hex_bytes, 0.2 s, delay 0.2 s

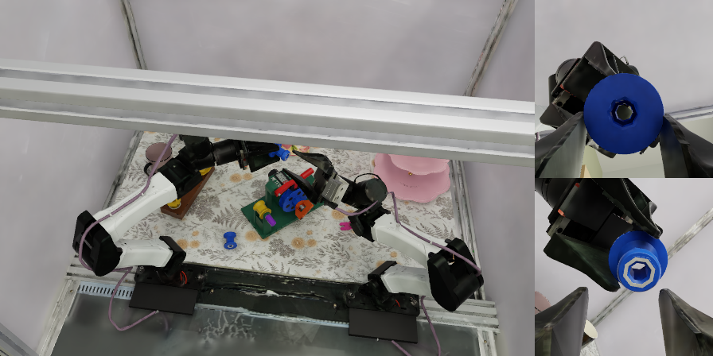R 58 874 737, -88 -44 14, 45 -73 52, 47. L 13 855 760, 96 -10 26, -5 -98 -18, 45. Camera 1262, 0 78 62, 100 0 0

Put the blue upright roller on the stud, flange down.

7F37FD82B815809804761800800800800800800FFF
